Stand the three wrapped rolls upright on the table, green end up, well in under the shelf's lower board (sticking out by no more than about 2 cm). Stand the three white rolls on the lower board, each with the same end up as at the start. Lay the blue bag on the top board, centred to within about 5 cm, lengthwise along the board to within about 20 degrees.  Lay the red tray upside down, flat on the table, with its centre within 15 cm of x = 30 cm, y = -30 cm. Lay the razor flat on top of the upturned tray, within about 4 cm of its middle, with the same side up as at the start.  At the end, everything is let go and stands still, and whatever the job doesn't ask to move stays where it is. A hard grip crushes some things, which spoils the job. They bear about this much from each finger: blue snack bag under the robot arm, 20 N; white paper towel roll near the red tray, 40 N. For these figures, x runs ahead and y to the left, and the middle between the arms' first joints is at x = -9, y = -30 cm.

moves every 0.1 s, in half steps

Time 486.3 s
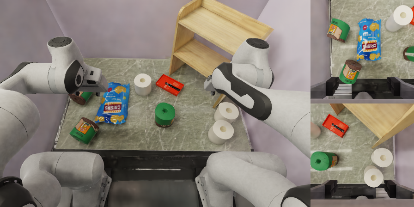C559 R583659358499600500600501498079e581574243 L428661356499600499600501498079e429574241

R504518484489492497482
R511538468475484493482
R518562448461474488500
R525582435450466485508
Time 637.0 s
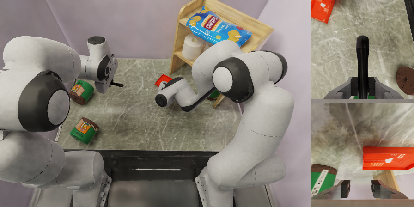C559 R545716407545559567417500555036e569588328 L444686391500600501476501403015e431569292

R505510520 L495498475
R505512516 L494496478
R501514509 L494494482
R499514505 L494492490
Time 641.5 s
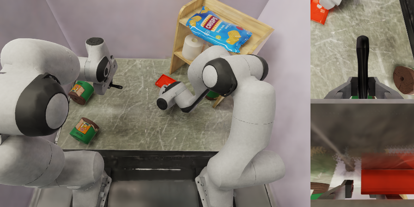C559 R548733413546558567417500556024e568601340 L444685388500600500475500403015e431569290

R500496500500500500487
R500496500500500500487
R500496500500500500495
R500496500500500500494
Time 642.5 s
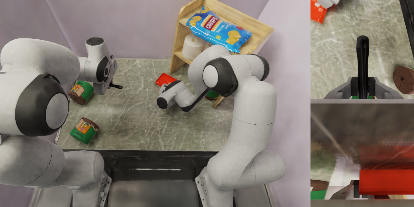C559 R548731414546557569417499556003e568599339 L444685388500600500475500403015e431569290

R501432490
R504448484
R506468478492502498500
R506488478492504498500
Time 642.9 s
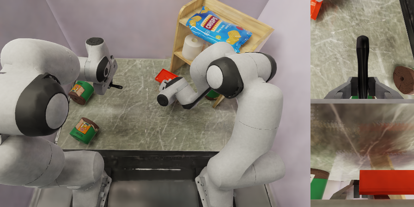C559 R548723415544555571416497555003e568594335 L444685388500600500475500403015e431569290

R506500478492504498500
R505506481490504499500
R504506484492504498500
R502502487493504500500
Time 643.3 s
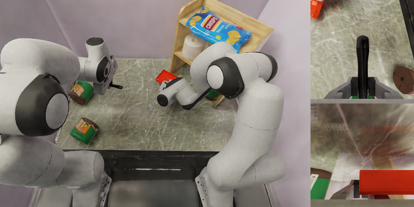C559 R548723413546557569417499556003e568594334 L444685388500600499475500403015e431569290

R500500493
R501498497
R502496499
R504498500
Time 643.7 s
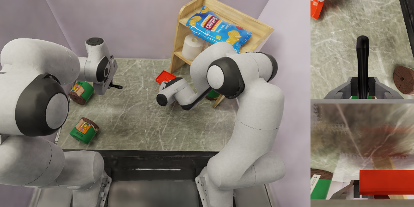C559 R548723413546558567418500557003e568594334 L444685388500600499475500403015e431569290

hold
hold
hold
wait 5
R486462492485496502500
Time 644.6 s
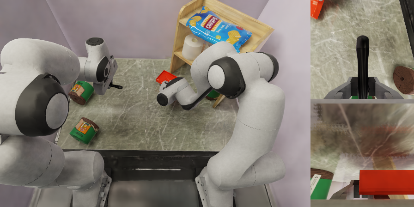C559 R548723412546559567418501557003e569593333 L444685388500600499475500403015e431569290

R475426485470494504500
R462394471452490505500
R461374460444486507500
R469392451438484508500
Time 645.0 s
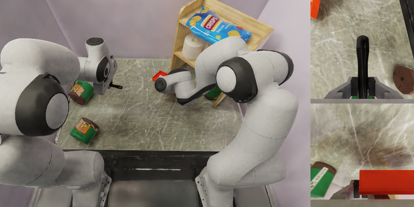C559 R542710409542576550415513552003e572585325 L444685388500600499475500403015e431569290

R477418444435482508500
R486450448433482509500
R488472456433484509500
R489484465432484510500
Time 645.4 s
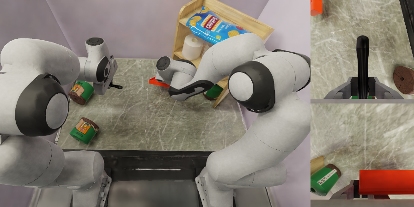C559 R539700401535591523411525537003e574578316 L444685388500600499475500403015e431569290

R490486471431486508500
R486484480430486506500
R482482489428486507500
R478490494427486510500
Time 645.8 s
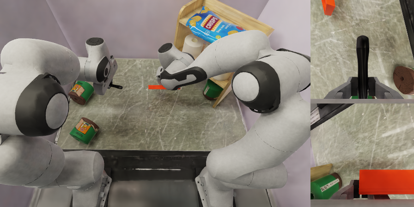C559 R539696395532594496408533522003e576578315 L444685388500600499475500403015e431569290

R476498498425486511500
R477510497424488512500
R478518494422490513500
R478526490420490514500
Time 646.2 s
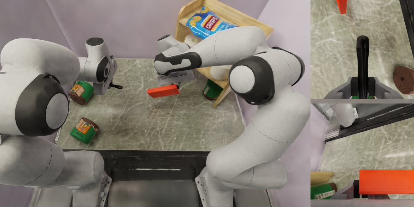C559 R538693389531586460406534499003e577584325 L444685388500600499475500403015e431569290

R479530487422490513500
R477538481422490513500
R479546475423490510500
R480558465423490510500
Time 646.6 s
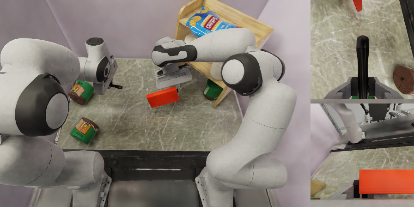C559 R537695383531567433405525481003e578596337 L444685388500600499475500403015e431569290

R480570458422490508500
R485582451422490508500
R490592446422490506500
R491596452431492505500
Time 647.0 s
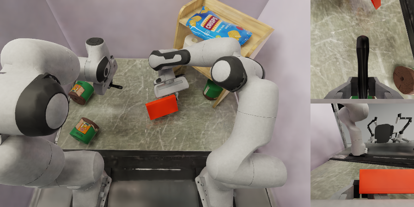C559 R535703373534539414406510467003e576612347 L444685388500600499475500403015e431569290

R493598460439494503500
R493590476456496500500
R496582489469498499500
R496574500482500497500
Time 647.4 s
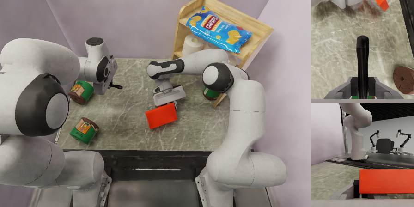C559 R535715367536521409407500464003e574626353 L444685388500600499475500403015e431569290

R498570508491500496500
R500552512494498494500
R503538512497498495500
R504528511497496495500
